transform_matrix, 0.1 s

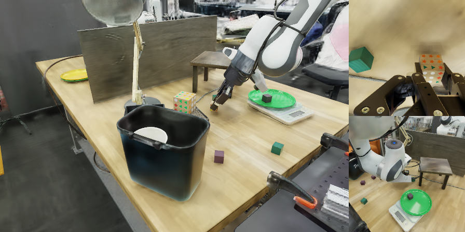R 552 -20 35, 35 30 -89, -64 77 1, 30. Camera 24 560 428, 70 -52 -50, -60 -80 -2
matrix: -0.683 -0.641 0.350 0.552 -0.567 0.768 0.298 -0.020 -0.460 0.005 -0.888 0.035; gripper: 0.030

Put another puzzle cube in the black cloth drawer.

matrix: -0.715 -0.608 0.345 0.583 -0.545 0.794 0.269 0.002 -0.438 0.005 -0.899 0.091; gripper: 0.001
